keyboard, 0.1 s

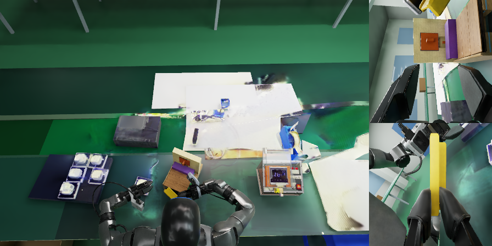R -38 1023 291, -96 3 -28, -16 77 62, 10. L -170 1004 340, 86 15 49, -10 99 -12, 45. Camera 1178, -1 82 57, 100 1 0

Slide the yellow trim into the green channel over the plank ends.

R> a4 r3 w1 k3 e3 j1 x10 L> d1 s2 i3 e2 j1
